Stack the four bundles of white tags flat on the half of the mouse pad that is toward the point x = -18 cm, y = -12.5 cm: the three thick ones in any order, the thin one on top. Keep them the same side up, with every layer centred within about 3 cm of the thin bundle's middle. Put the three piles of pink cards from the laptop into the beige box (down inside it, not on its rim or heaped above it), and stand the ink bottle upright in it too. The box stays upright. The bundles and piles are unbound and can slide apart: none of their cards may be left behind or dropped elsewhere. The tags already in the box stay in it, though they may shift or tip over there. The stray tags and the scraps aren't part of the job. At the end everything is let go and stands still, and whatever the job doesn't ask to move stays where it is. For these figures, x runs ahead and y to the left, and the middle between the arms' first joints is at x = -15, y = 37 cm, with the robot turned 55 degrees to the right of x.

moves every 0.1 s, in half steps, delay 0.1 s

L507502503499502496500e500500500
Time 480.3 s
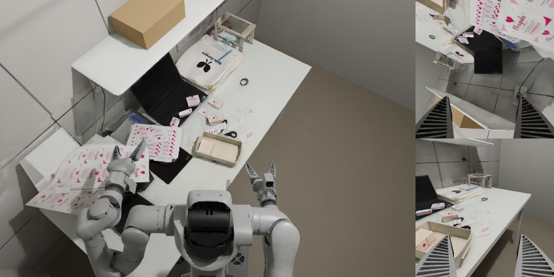C562 R566793369499539592600503500119e542740210 L419740368500535594405528489119e413766240

L525506507499504484500e501498497
L546508514497506468500e504498492
L561510519495508450500e506496488
L572510523493508437500e508496487
L573510528490506425500e513496484
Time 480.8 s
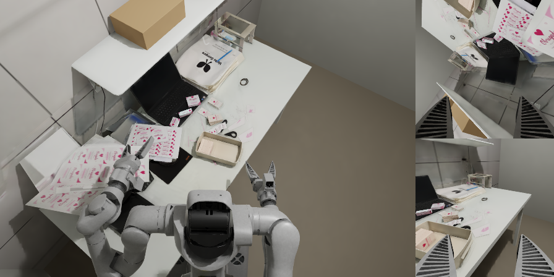C562 R566793369499539592600503500119e542740210 L431742371515536592415552494119e413766238

L568510531487502417500e516496481
L554512536483496412500e521496478
L540520540479490410500e525496476
L522536543477484409500e529496475
L508556543472478413500e535496473
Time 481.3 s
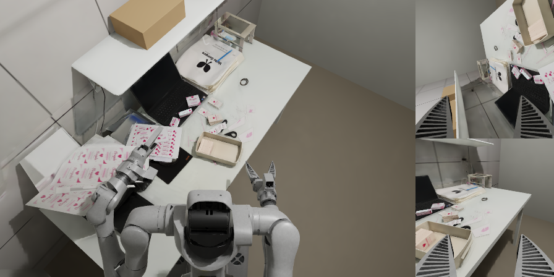C562 R566793369499539592600503500119e542740210 L447745380540525588473595485119e417765235

L498576540468474418500e535494473
L494592533466474426500e535494476
L494606523466474436500e533494477
L496606512468476447500e532492480
L499596503472478459500e528492481
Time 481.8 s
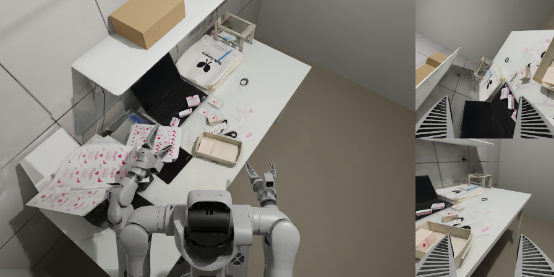C562 R566793369499539592600503500119e542740210 L450767389537523590545580461119e426765230

L502578499478484471500e523494487
L498552497486490483500e513496491
L496526498493494493500e505498497
L497510499
hold
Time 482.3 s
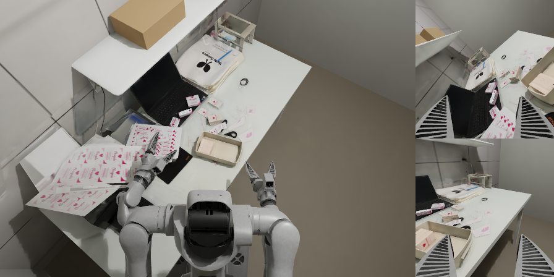C562 R566793369499539592600503500119e542740210 L450778388534528590559568457119e429764227

hold
hold
L499496506502500499500e498502504
L496486519503496491500e494510512
L494472541507492478500e489522527
L490464560509488467500e483532543
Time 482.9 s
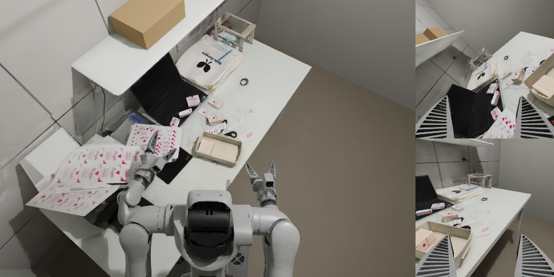C562 R566793369499539592600503500119e542740210 L450776391533525591563566459119e428765230

L482464576509486460500e478540556
L476468589507484454500e474544571
L474480600505482451500e470546584
L477498608498482448500e469544596
L483522613489484449500e467542608
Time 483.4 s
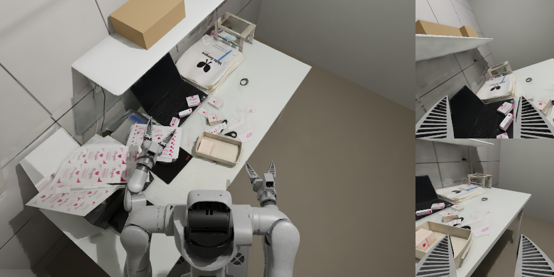C562 R566793369499539592600503500119e542740210 L445770411525508596589537473119e423774245

L492546615483486454500e466534616
L505568613474488459500e463526623
L518586604467490467500e463514627
L529598592463492474500e465504629
L532606575460494484500e465494626
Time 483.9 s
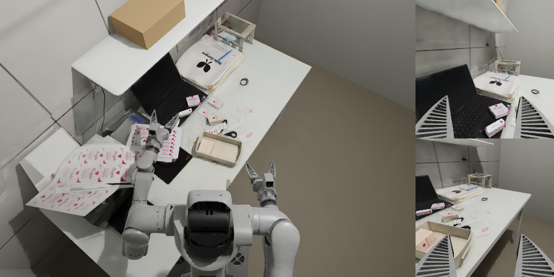C562 R566793369499539592600503500119e542740210 L447787437519521596598495482119e415781273

L530608557458498495500e467482622
L520600540456500503500e468474616
L509590523458502509500e470466608
L495574511464502515500e474462596
L483558500468502517500e476460582
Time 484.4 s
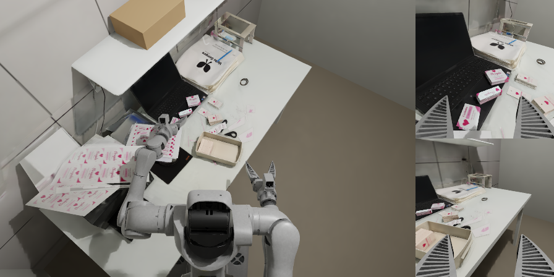C562 R566793369499539592600503500119e542740210 L455814446518555581598487487119e408776300

L474544494472502519500e479458572
L468530493476504519500e481460561
L469520494481504515500e485466549
L473510496486502512500e489474534
L482504498493500507500e495484521
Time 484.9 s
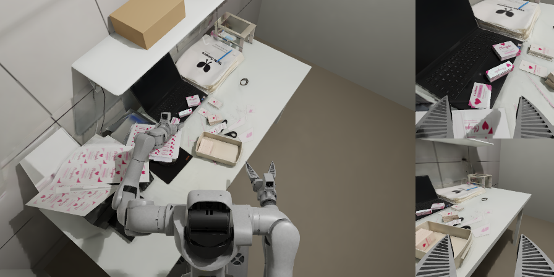C562 R566793369499539592600503500119e542740210 L449824443511574567599499486119e403768315

L491500501e496492508
hold
hold
hold
hold
L503502512500502500460
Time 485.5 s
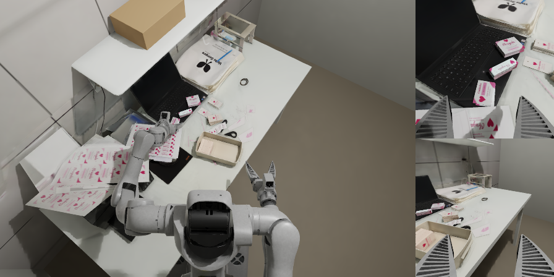C562 R566793369499539592600503500119e542740210 L448824443509575565599501486119e403766318

L506504523500502500460
L502502530500502500465
L501502533500502500491e487468531
L499500530e484466526
L492504527
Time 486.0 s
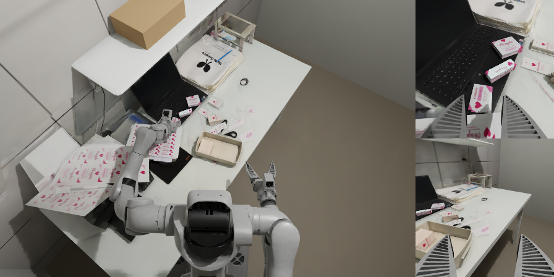C562 R566793369499539592600503500119e542740210 L450827448511576564599500483065e402762322

L495514521
L500522517502502499500
L500522517e495486511
L497524517
L497512514
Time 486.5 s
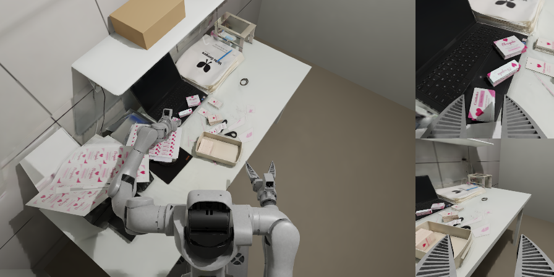C562 R566793369499539592600503500119e542740210 L450831452511576565599500483065e401759326

L498514508
L501522504
L502522503
L501516502
L501514502
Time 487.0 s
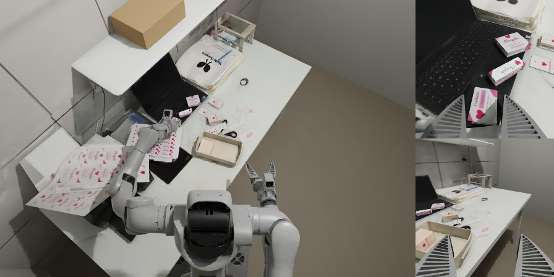C562 R566793369499539592600503500119e542740210 L450836453511575565599500483065e402759327

L500510500
L500508500
L500506500
L502506499
L502502499501502502460
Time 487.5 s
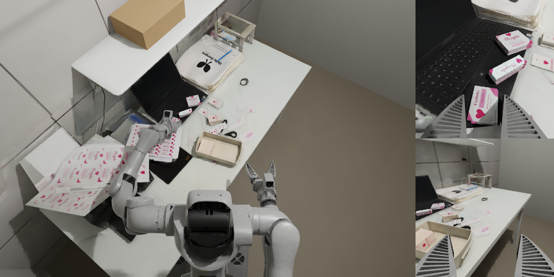C562 R566793369499539592600503500119e542740210 L450837454511575565599500483065e402759327

L502502499500502500460
L500500500500502500475
L500500500500500500482
L498500501500500500482
L498500501500500500482
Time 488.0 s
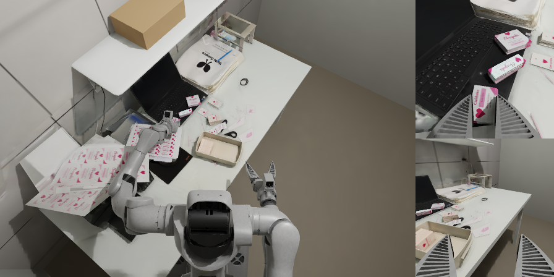C562 R566793369499539592600503500119e542740210 L450838453511575565598500482041e402759327

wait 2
L498498501
L500496500
L498498504
L497500507
L497500509
L498498511
L500488507
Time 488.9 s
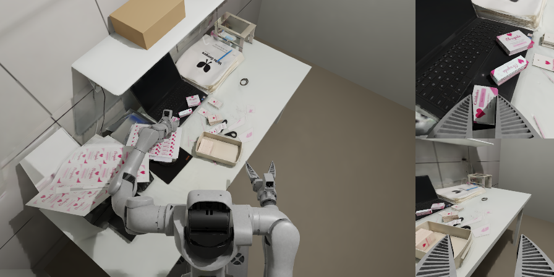C562 R566793369499539592600503500119e542740210 L449838455511575565598500483041e402758328

L502480503
L504472499
L505468497
L507468495
L509472492
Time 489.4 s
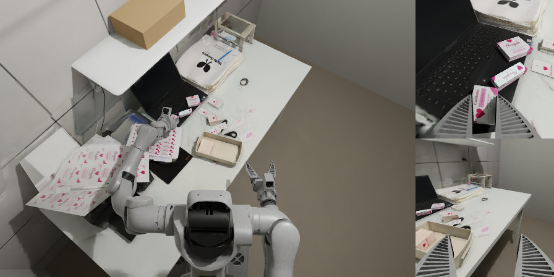C562 R566793369499539592600503500119e542740210 L448832455511575565599500483041e401757328

L509472489
L510474486
L509486489
L507498493
L507502495
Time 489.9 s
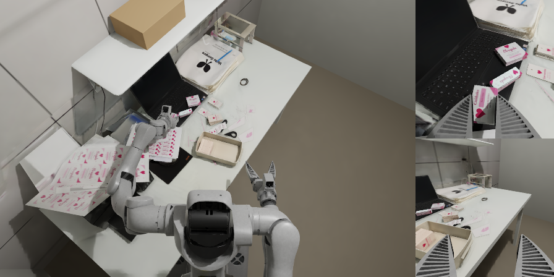C562 R566793369499539592600503500119e542740210 L449826454511575565599501483041e401757327

L507502495
L507502495
L507500495
L505500497
hold
hold
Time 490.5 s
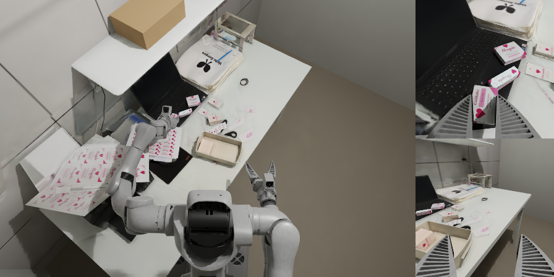C562 R566793369499539592600503500119e542740210 L450827453511575565598500482041e401757328

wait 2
L526492499500506500490e502496506
L596472488503522501490e505490518
L681448463506544498490e510482532
L735434429508560497490e513474540
L750438387504568499490e515466546
L732450350503568501490e515464546
